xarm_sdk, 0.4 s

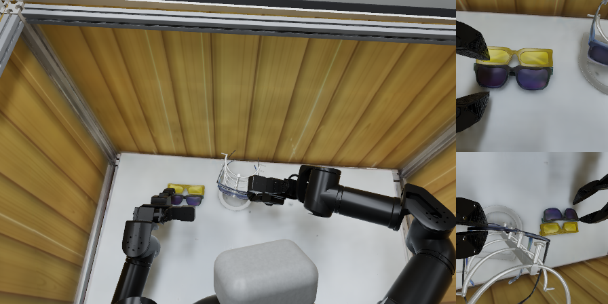R 453 -26 130, 25 49 -83, 97 -11 23, 4. L 450 253 40, 48 -15 -87, -88 1 -48, 46. Camera 41 60 1270, 45 -1 -89, 2 -100 1
right.set_servo_cartesian([453.4, -26.0, 129.6, 164.9, -30.3, 91.4])
right.set_gripper_position(40)
left.set_servo_cartesian([449.8, 252.7, 40.0, -150.9, -7.1, -94.6])
left.set_gripper_position(427)

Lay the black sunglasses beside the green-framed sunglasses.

right.set_servo_cartesian([457.1, -27.0, 132.7, 164.3, -30.4, 91.3])
right.set_gripper_position(0)
left.set_servo_cartesian([449.3, 253.2, 40.3, -150.9, -7.2, -94.5])
left.set_gripper_position(431)
